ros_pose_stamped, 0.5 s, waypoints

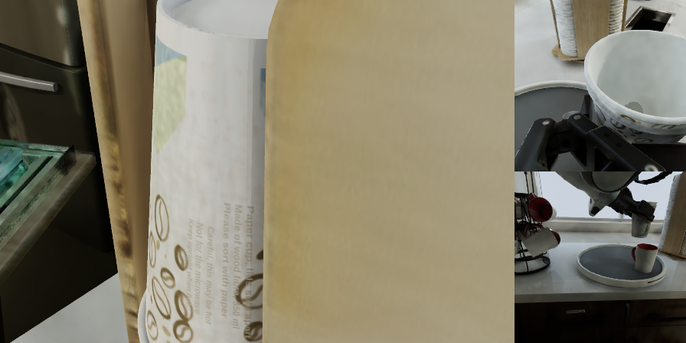R 569 70 248, -4 -90 -44, -100 5 1, 80. Camera 600 -618 483, -17 83 -53, 98 20 0
pose: {position: {x: 0.5689, y: 0.0703, z: 0.2480}, orientation: {x: 0.588, y: -0.613, z: 0.363, w: 0.383}}
gripper: {position: 0.0796}

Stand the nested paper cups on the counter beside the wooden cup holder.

pose: {position: {x: 0.4737, y: -0.1302, z: 0.2404}, orientation: {x: 0.690, y: -0.501, z: 0.423, w: 0.304}}
gripper: {position: 0.0793}
